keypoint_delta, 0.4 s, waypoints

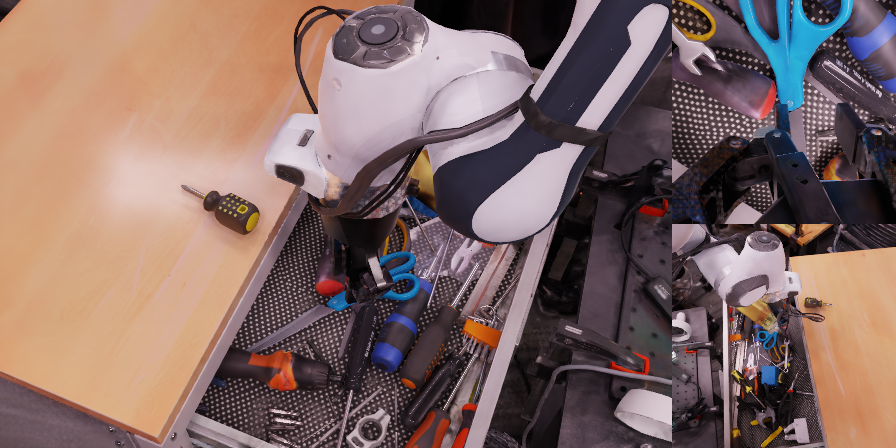R 13 760 443, -7 100 -3, 38 0 -92, 31. Camera 713, 0 83 56, 100 0 0

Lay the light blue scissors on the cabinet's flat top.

R470544494487497489486498499
